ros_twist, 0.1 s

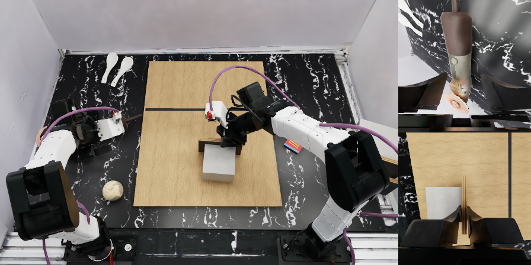R 302 -44 93, 7 70 -71, 100 -8 1, 13. L 336 381 66, 56 -15 -81, -81 -32 -50, 89. Camera -185 28 953, 51 0 -86, 0 -100 0

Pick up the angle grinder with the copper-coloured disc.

right_twist: {linear: {x: 0.000, y: 0.006, z: -0.011}, angular: {x: 0.00, y: 0.00, z: 0.00}}
right_gripper: {position: 0.000}
left_twist: {linear: {x: 0.011, y: 0.007, z: -0.027}, angular: {x: 0.06, y: 0.00, z: 0.00}}
left_gripper: {position: 0.089}
